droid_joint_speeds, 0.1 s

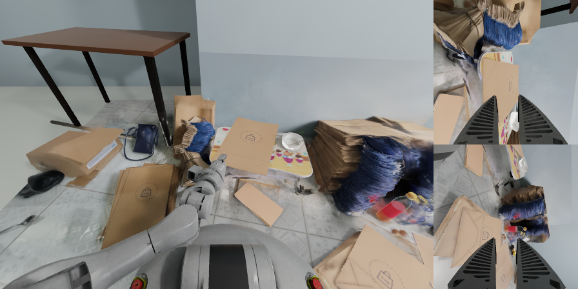R joints -147 -1 16 -123 -44 4 -31, 43 -476 390, 76 -44 -49, 33 -39 86, 43. L joints 38 29 58 -104 -119 -39 18, 602 -9 384, 87 -28 -40, 38 -13 92, 43. Base. Camera 45 26 975, 75 0 -66, 0 -100 0

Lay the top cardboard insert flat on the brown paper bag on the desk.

[0.00, 0.00, 0.00, 0.00, 0.00, 0.00, 0.00, 0.64, 0.17, 0.41, 0.00, -0.96, 0.34, -0.35, 0.57, 0.63, 0.000, 0.000, 0.00]
